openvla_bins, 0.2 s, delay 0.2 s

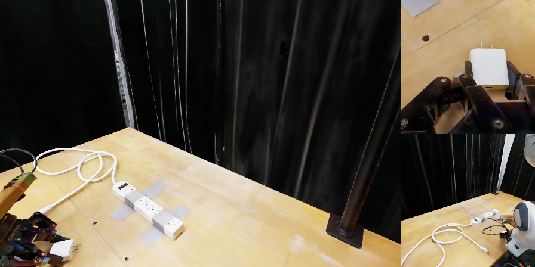R -329 275 463, 69 55 47, 26 41 -87, 42. Camera 463, 0 -90 -43

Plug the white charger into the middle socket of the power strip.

128 125 126 128 128 129 6
